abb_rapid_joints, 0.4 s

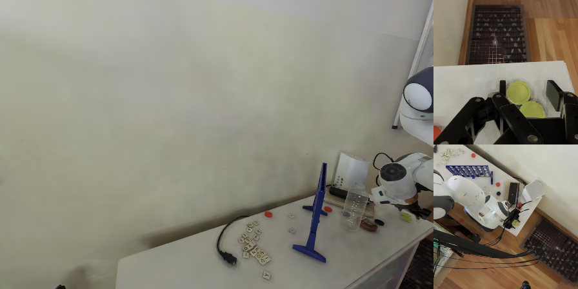R joints -14 62 -32 -103 -100 166 -15, 408 -489 24, -1 -70 -71, -100 0 1, 55. Camera 115 542 539, 89 -34 -30, -36 -93 1
MoveAbsJ [-13.9,62.2,-32.2,-102.5,-100.2,166.4,-14.6], vmax, fine, tool0;
g_MoveTo 55.1;

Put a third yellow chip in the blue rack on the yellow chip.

MoveAbsJ [-14.9,64.3,-31.4,-99.9,-100.3,166.6,-14.1], vmax, fine, tool0;
g_MoveTo 54.4;
